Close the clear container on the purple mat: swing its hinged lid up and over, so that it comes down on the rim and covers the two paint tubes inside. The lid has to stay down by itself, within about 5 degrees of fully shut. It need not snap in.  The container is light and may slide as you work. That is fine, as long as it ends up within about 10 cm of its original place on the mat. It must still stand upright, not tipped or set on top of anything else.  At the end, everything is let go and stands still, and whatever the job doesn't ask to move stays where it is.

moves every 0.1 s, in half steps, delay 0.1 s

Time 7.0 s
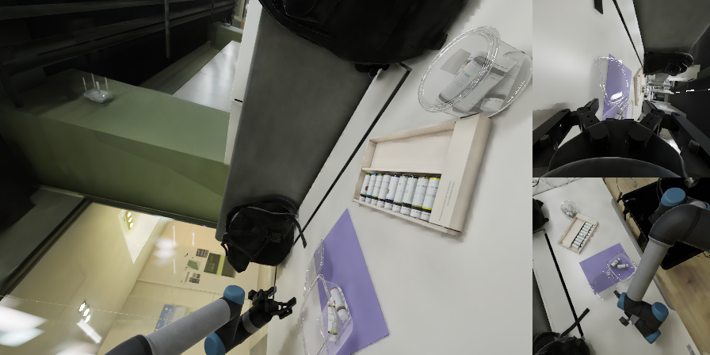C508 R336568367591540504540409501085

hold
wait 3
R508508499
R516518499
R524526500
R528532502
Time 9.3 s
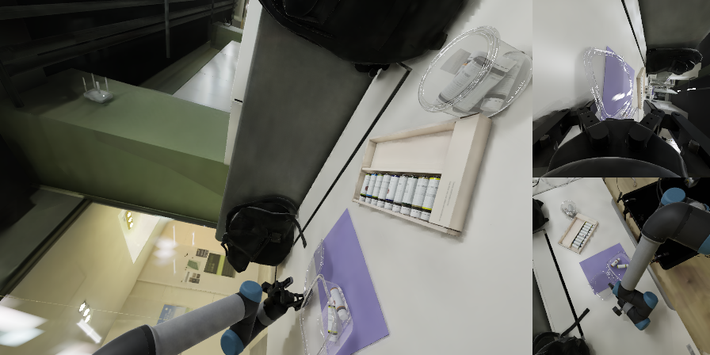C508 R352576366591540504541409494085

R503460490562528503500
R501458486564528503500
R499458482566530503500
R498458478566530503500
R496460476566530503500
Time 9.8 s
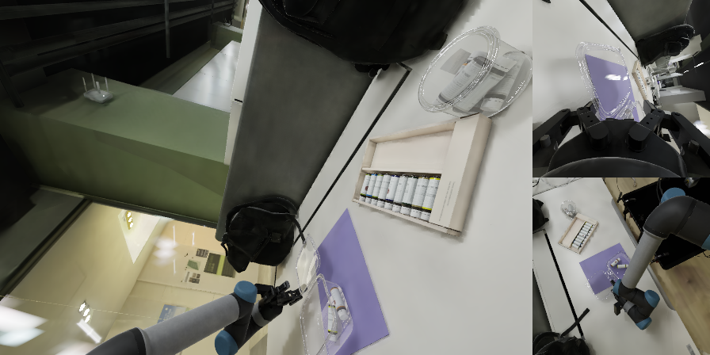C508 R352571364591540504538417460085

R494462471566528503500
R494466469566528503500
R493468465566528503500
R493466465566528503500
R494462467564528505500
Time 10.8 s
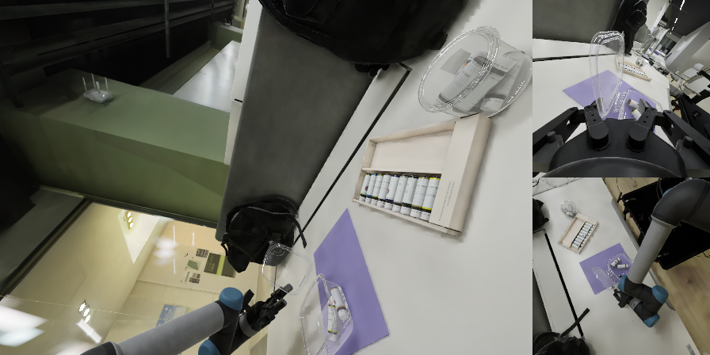C508 R351562355591540503519464409054

R491462463566528503490
R491470459566528503500
R491474457566528503500
R493484455566528503500
R495490454566530503500
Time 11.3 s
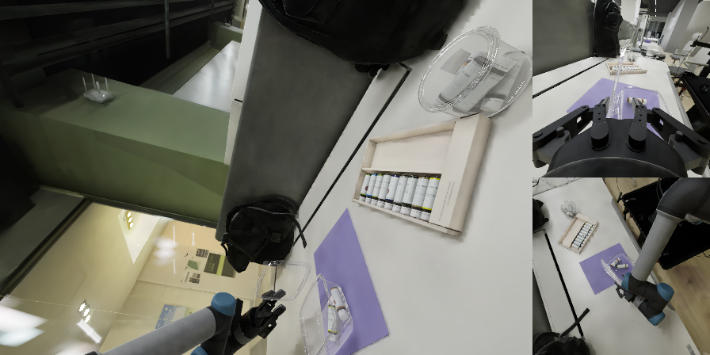C508 R349558349591540504505497400044

R497498454566530503500
R500504452566530505500
R501508454564528505500
R501512456564528505500
R503516456564528503500
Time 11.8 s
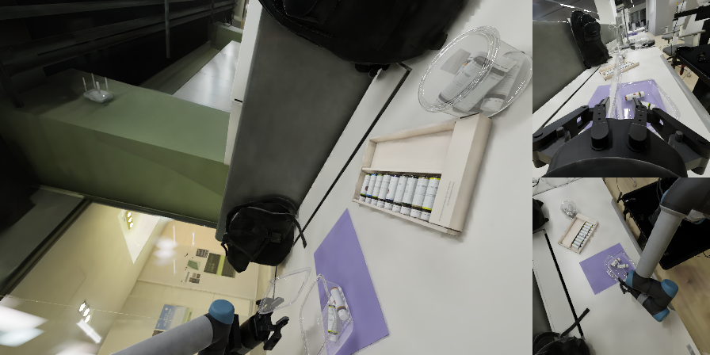C508 R349559343591540504490530405044

R503518458564528503500
R503514466550522502500
R502516468552522502500
R502516468552522504500
R502520468558526504500
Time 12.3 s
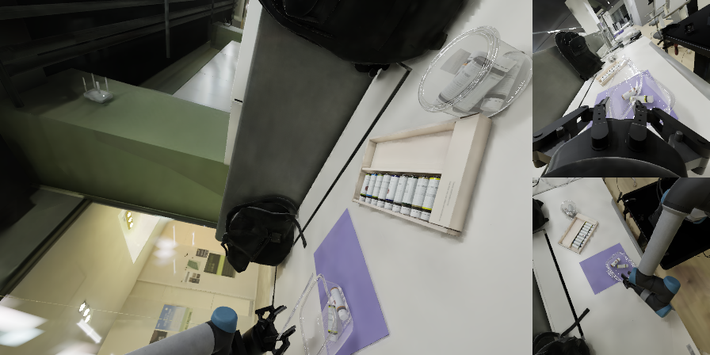C508 R350562337592540504479556420044

R504522468562528505500
R492518473560526503500
R480512476556524502500
R469508482550522502500
R461502485540518503500
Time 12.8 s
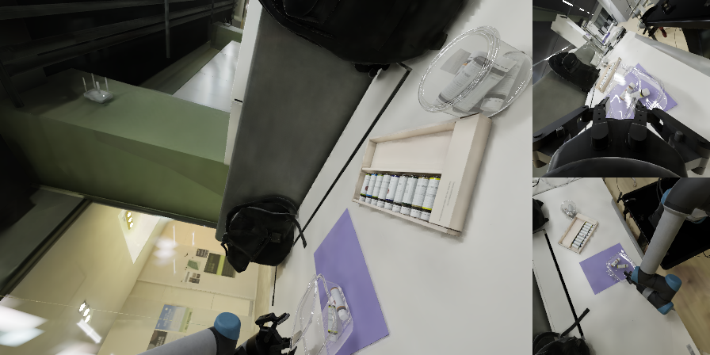C508 R349565333591540504469576444044

R455498491530514502500
R452494492524512502500
R454492495518508501500
R456486497514506501500
R458478499508504501500
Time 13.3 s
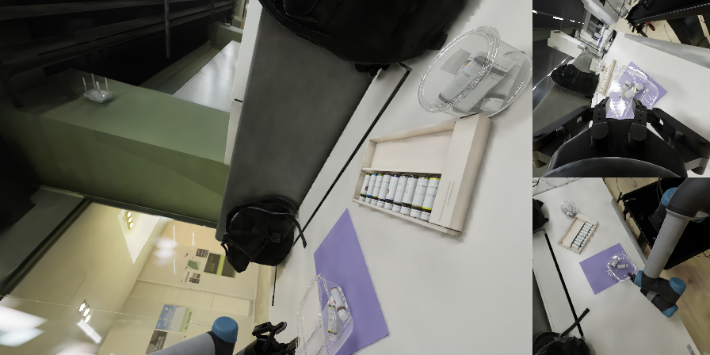C508 R343565331591540504465583457044

R460472499
R460468499
R468470500
R472466500502500500540
R478460502502500500540
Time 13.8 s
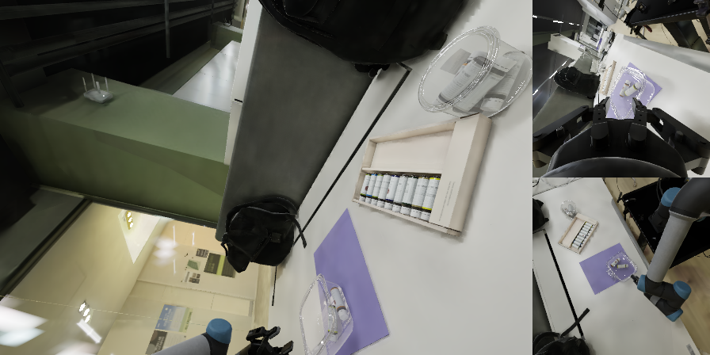C508 R338561331592540503465584459044

R482454503502500502540
R484450503502500502540
R484446503502500502525
R484446501502500502510
R488458501
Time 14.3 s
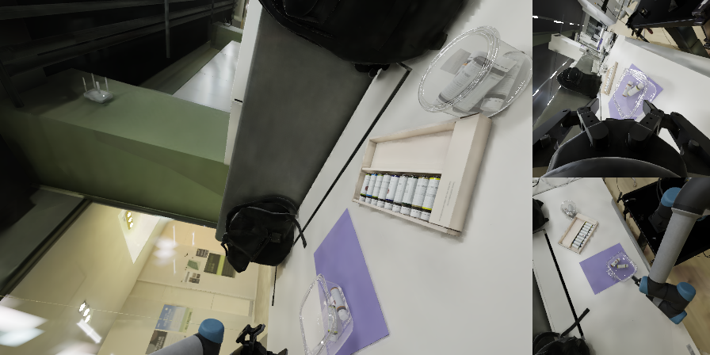C508 R335555331591540504465584459085

R490468501
R494478502
R496486502
R496488502
R496490502
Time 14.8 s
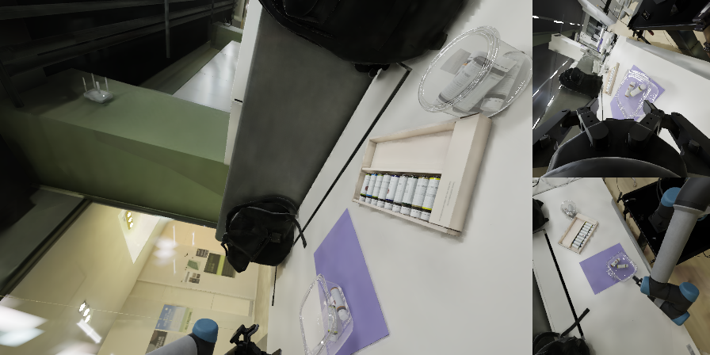C508 R335552331591540504465584459085

R496492502
R498494502
hold
hold
hold
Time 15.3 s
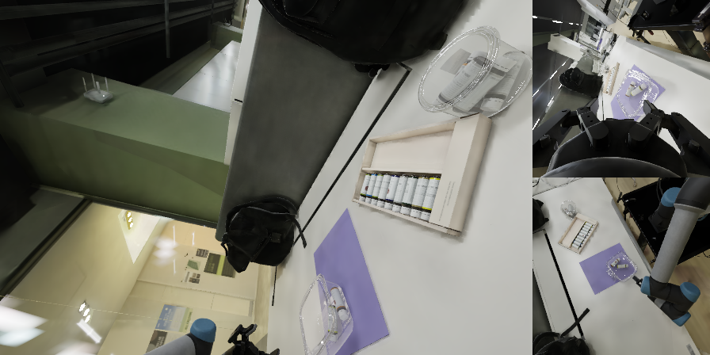C508 R334551331591541504464584460085

hold
hold
hold
hold
hold
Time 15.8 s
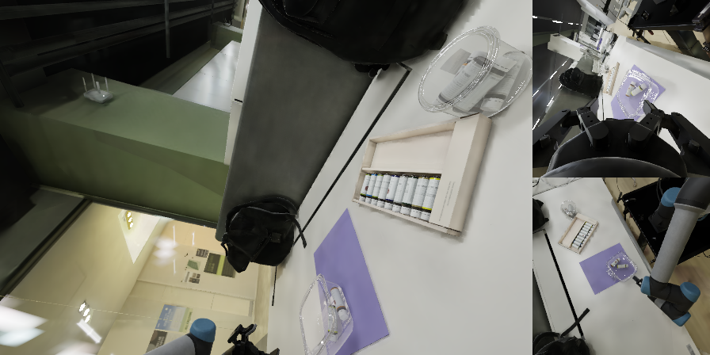C508 R334551331591541504464584460085

hold
hold
hold
hold
hold
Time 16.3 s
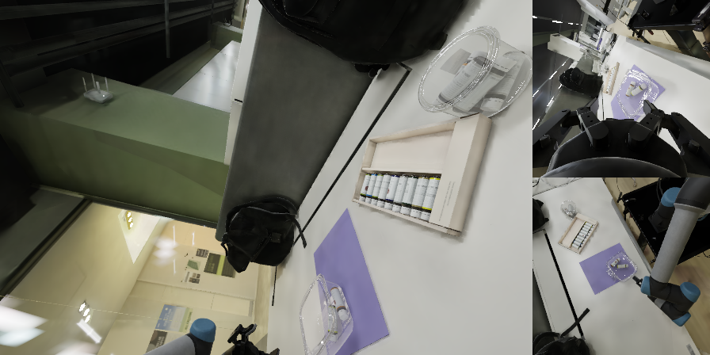C508 R334551331591541504464584460085

hold
hold
hold
hold
hold
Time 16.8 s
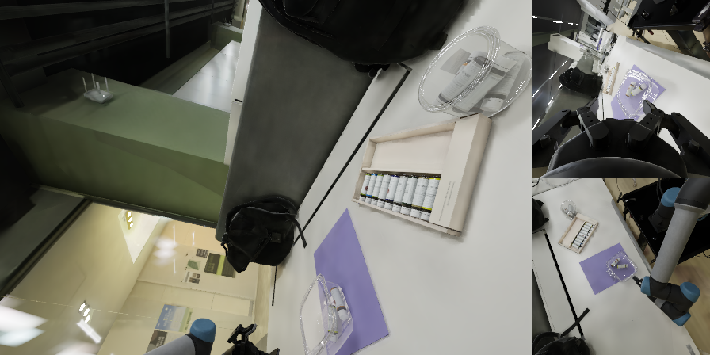C508 R334551331591541504464584460085

done
